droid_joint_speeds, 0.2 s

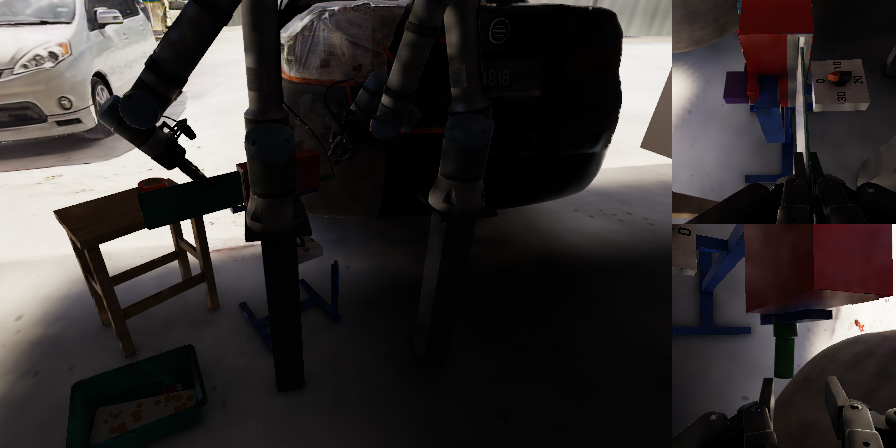R joints -34 -104 -150 14 87 -62, 368 24 637, 34 38 -86, 81 34 47, 36. L joints 0 -89 -139 -80 74 163, 202 429 645, 27 -59 -76, -92 -38 -3, 4. Camera -888 276 1096, 85 -18 -49, -20 -98 0

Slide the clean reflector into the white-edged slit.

[0.00, 0.00, 0.00, 0.00, 0.00, 0.00, 0.59, -0.02, 0.04, -0.03, 0.00, -0.01, -0.01, 1.00]
